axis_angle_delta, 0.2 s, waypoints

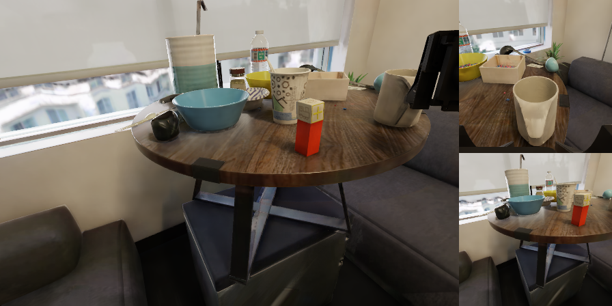R 324 11 71, 67 -72 -17, -73 -68 -2, 52. Camera 207 493 189, 74 -48 -47, -57 -82 -6

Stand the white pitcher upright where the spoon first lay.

position: 0.0 0.0 -0.4; rotation: -0.14 0.99 0.08 1.4; gripper: 5.2
